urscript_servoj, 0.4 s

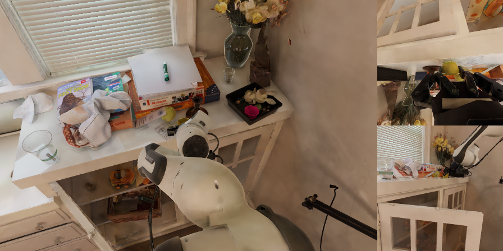R joints -27 24 8 -117 26 194 -24, 696 -317 26, 69 -32 -65, 43 90 1, 54. Camera 168 -11 754, 55 -34 -76, -53 -85 -1
servoj([-0.4766, 0.4138, 0.1362, -2.0417, 0.4542, 3.3809, -0.4142])
rq_move(98)

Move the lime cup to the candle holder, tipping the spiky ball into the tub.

servoj([-0.5000, 0.4466, 0.1565, -2.0069, 0.4170, 3.3865, -0.4201])
rq_move(212)
